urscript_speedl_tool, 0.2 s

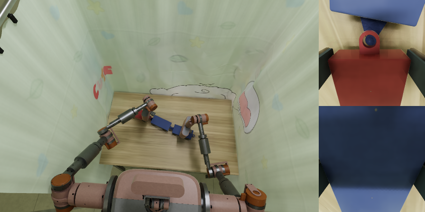R 178 1364 433, -15 99 5, -35 0 -94, 72. L -78 1344 551, -1 100 -1, -30 -1 -95, 72. Camera 1399, 1 90 43, 100 -1 0

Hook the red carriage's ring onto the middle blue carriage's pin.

speedl(in_tool([0.000, 0.000, 0.000, 0.00, 0.00, 0.00]), a=5) # right
rq_move(77) # right
speedl(in_tool([-0.001, -0.006, 0.029, 0.00, 0.00, 0.00]), a=5) # left
rq_move(78) # left
